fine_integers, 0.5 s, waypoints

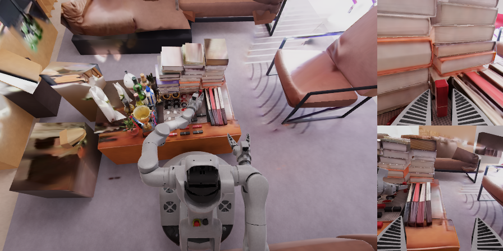R 342 -277 203, 93 -4 -36, -3 -100 4, 119. L 796 -55 56, 88 -33 -34, -35 -94 1, 34. Camera -192 44 1383, 46 0 -89, -2 -100 -1
34190,-27657,20328,25519,14,17497,11890,79593,-5470,5555,23715,-4209,16622,3443

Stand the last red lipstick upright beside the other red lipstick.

34190,-27657,20328,25519,14,17497,11813,72852,-1956,8820,24301,3294,13058,3594
